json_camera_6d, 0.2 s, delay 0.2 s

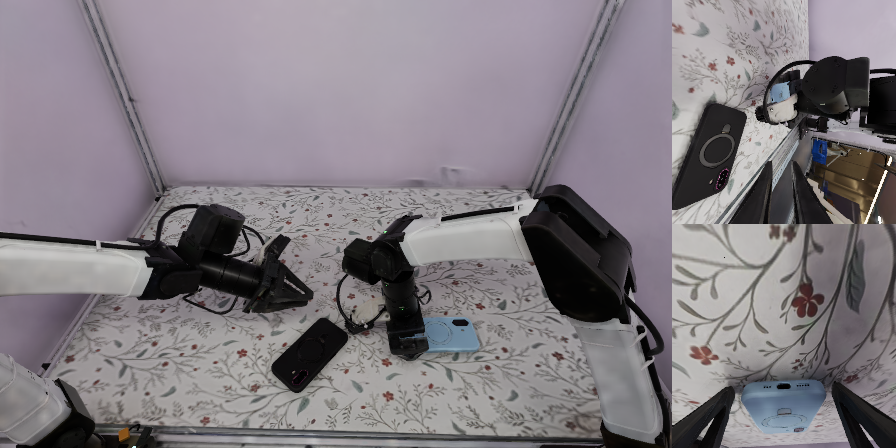R 139 217 716, 21 74 64, -2 -65 76, 94. L -56 126 622, 88 34 34, 48 -57 -67, 22. Camera 643, -1 -77 -64
{"right": {"position": [0.139, 0.217, 0.716], "rotation": [-0.978, 0.171, 0.120, -0.020, -0.651, 0.759], "gripper": 0.094}, "left": {"position": [-0.056, 0.126, 0.622], "rotation": [0.031, -0.747, 0.664, 0.475, -0.573, -0.667], "gripper": 0.022}}

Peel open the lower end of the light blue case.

{"right": {"position": [0.139, 0.217, 0.716], "rotation": [-0.977, 0.175, 0.123, -0.020, -0.648, 0.762], "gripper": 0.091}, "left": {"position": [-0.056, 0.126, 0.622], "rotation": [0.031, -0.747, 0.664, 0.475, -0.573, -0.667], "gripper": 0.021}}
